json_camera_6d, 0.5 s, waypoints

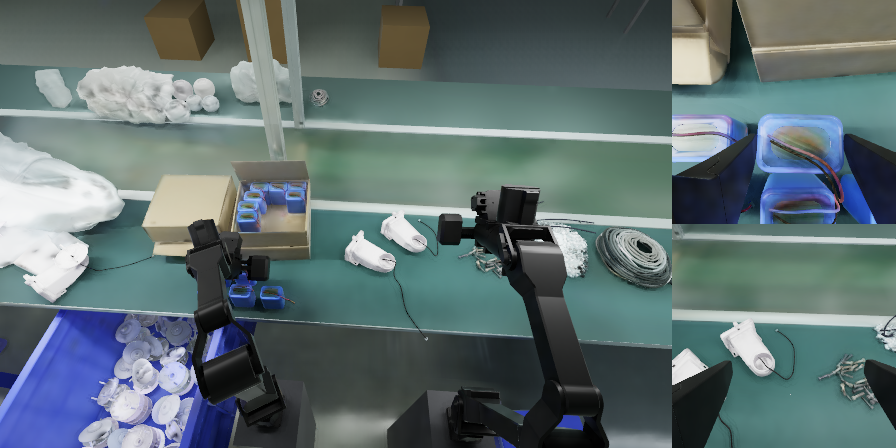R 302 -4 735, 2 -25 97, 100 2 -2, 86. L -256 117 889, 3 14 99, 100 3 -4, 53. Camera 876, 1 -62 -79
{"right": {"position": [0.302, -0.004, 0.735], "rotation": [0.014, -0.969, -0.248, 1.000, 0.020, -0.018], "gripper": 0.086}, "left": {"position": [-0.256, 0.117, 0.889], "rotation": [0.036, -0.990, 0.140, 0.999, 0.031, -0.036], "gripper": 0.053}}

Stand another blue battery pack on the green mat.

{"right": {"position": [0.302, -0.004, 0.735], "rotation": [0.015, -0.969, -0.249, 1.000, 0.020, -0.018], "gripper": 0.086}, "left": {"position": [-0.256, 0.133, 0.909], "rotation": [0.038, -0.990, 0.137, 0.999, 0.033, -0.036], "gripper": 0.071}}
